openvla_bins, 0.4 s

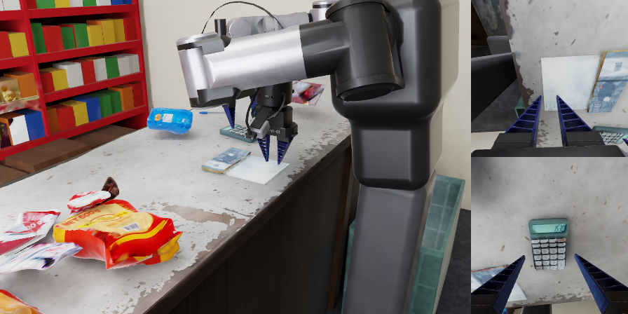R 24 -114 1367, -1 92 38, 65 -29 71, 103. L 96 7 1103, 0 92 39, -85 -21 48, 32. Camera 470, 1 -92 -39

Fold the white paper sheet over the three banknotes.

128 128 128 128 128 128 255 135 132 126 128 127 130 78
